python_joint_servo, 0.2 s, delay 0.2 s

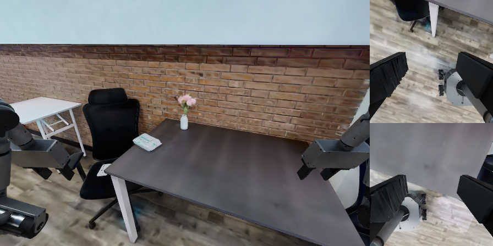R joints 140 -66 -55 -106 16 147 -4, 507 -455 257, 30 -1 -96, -3 -100 0, 72. L joints 34 78 -97 -113 -28 148 -33, 502 446 260, 28 1 -96, -3 -100 -2, 72. Base. Camera 77 1 669, 90 0 -44, 0 -100 0
right.servo_j([2.441, -1.144, -0.956, -1.849, 0.271, 2.573, -0.064])
right.gripper.move(0.072)
left.servo_j([0.585, 1.363, -1.693, -1.964, -0.490, 2.585, -0.582])
left.gripper.move(0.072)
base.move(0.000, 0.000, 0.000)

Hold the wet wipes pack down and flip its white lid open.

right.gripper.move(0.071)
base.move(0.018, 0.006, 0.006)
